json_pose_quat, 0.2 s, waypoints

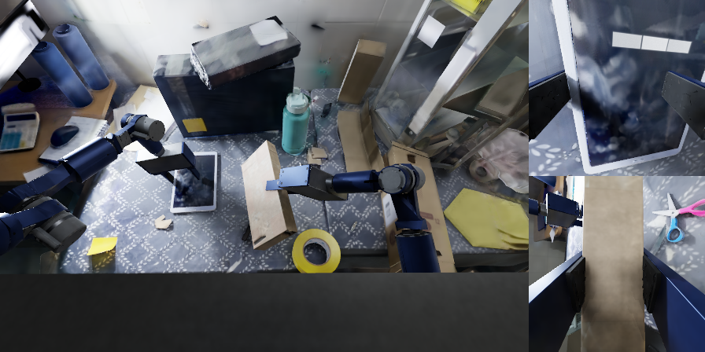R 458 -31 199, 34 66 -67, 11 -74 -66, 36. L 605 286 18, 8 -17 -98, 8 -98 18, 86. Base. Head 0 57. Camera 120 2 788, 54 0 -84, 0 -100 0
{"right": {"position": [0.458, -0.031, 0.199], "rotation": [0.361, -0.915, 0.010, -0.180], "gripper": 0.036}, "left": {"position": [0.605, 0.286, 0.018], "rotation": [0.089, 0.994, 0.043, 0.037], "gripper": 0.086}, "base": [0.000, 0.000, 0.000], "head": [0.000, 0.995]}

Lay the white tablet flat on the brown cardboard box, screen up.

{"right": {"rotation": [0.358, -0.916, 0.007, -0.180], "gripper": 0.000}, "left": {"position": [0.605, 0.273, 0.016], "rotation": [0.091, 0.994, 0.042, 0.036]}, "base": [0.000, 0.000, -0.001], "head": [0.000, 0.994]}
